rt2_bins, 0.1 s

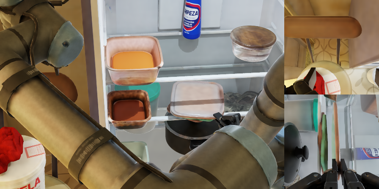R 519 -203 231, 92 40 2, -2 0 100, 7. L 369 285 512, 47 1 -88, -1 -100 -2, 88. Camera -576 120 1096, 82 -7 -57, -8 -100 0

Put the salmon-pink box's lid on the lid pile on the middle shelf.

0 129 128 126 128 128 128 255 128 128 128 128 128 128 0
